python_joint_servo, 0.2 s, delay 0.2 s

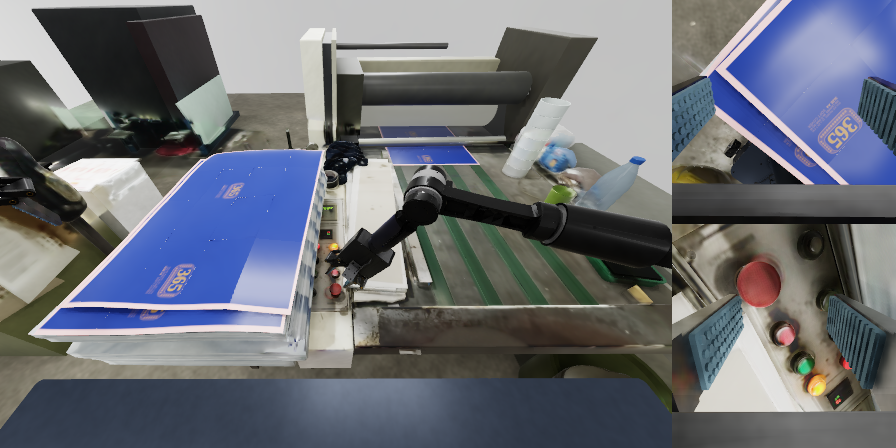R joints -4 66 -90 85 63 -86, 464 -2 90, 21 39 -90, 42 79 44, 54. L joints -55 2 -105 77 -127 117, 353 498 377, 29 1 -96, 65 -74 19, 84. Torso joints 297. Base. Camera 110 1 647, 71 0 -70, 0 -100 -1
right.servo_j([-0.062, 1.148, -1.573, 1.479, 1.093, -1.495])
right.gripper.move(0.054)
left.servo_j([-0.962, 0.029, -1.835, 1.351, -2.211, 2.035])
left.gripper.move(0.084)
torso.move(0.297)
base.move(0.000, 0.000, 0.000)

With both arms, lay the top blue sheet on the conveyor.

right.servo_j([-0.059, 1.147, -1.573, 1.477, 1.094, -1.490])
right.gripper.move(0.055)
